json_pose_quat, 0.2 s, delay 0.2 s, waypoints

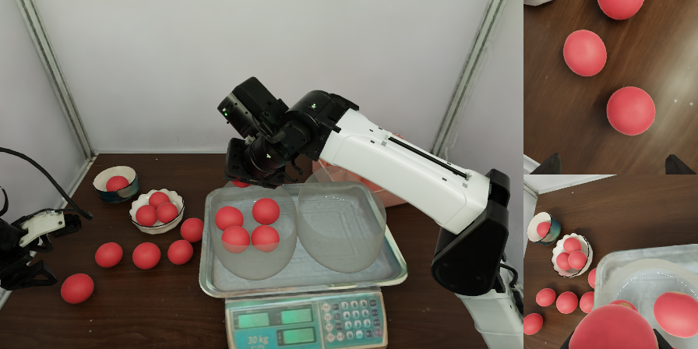R 331 47 253, 55 35 -75, 12 -93 -35, 49. L 230 425 110, 22 -28 -93, -88 -48 -6, 79. Camera -162 14 657, 77 -1 -64, -1 -100 0
{"right": {"position": [0.331, 0.047, 0.253], "rotation": [0.187, -0.936, -0.003, -0.297], "gripper": 0.049}, "left": {"position": [0.230, 0.425, 0.110], "rotation": [0.065, 0.842, -0.508, 0.169], "gripper": 0.079}}

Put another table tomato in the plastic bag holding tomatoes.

{"right": {"position": [0.333, 0.039, 0.249], "rotation": [0.170, -0.939, -0.002, -0.298], "gripper": 0.047}, "left": {"position": [0.216, 0.420, 0.099], "rotation": [0.093, 0.848, -0.501, 0.144]}}
